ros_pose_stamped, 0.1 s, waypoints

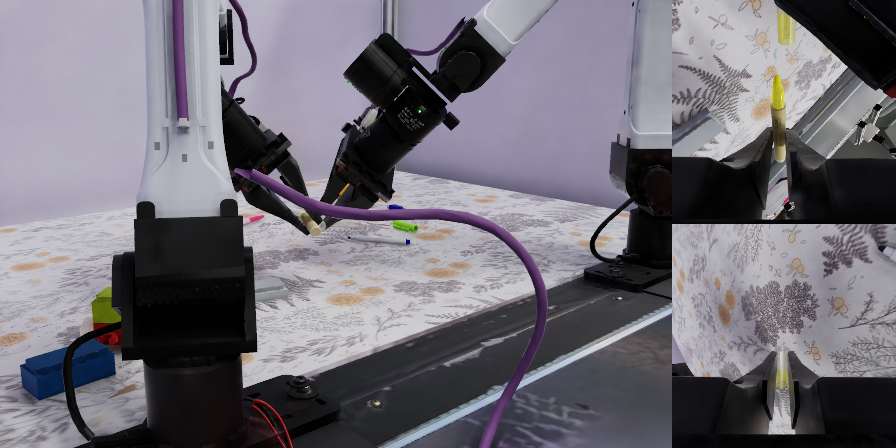R 294 -33 59, 68 25 -69, -39 -67 -63, 12. L 225 46 79, -27 -58 -77, -35 -68 64, 10. Camera -381 498 258, 75 -62 -24, -63 -77 0
right_pose: {position: {x: 0.2936, y: -0.0329, z: 0.0591}, orientation: {x: -0.863, y: 0.317, z: -0.298, w: 0.256}}
right_gripper: {position: 0.0117}
left_pose: {position: {x: 0.2250, y: 0.0462, z: 0.0794}, orientation: {x: 0.914, y: -0.219, z: -0.070, w: 0.333}}
left_gripper: {position: 0.0104}

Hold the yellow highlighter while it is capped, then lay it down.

right_pose: {position: {x: 0.3069, y: -0.0311, z: 0.0869}, orientation: {x: -0.841, y: 0.327, z: -0.324, w: 0.285}}
right_gripper: {position: 0.0000}
left_pose: {position: {x: 0.2242, y: 0.0327, z: 0.0902}, orientation: {x: 0.897, y: -0.228, z: -0.078, w: 0.370}}
left_gripper: {position: 0.0000}
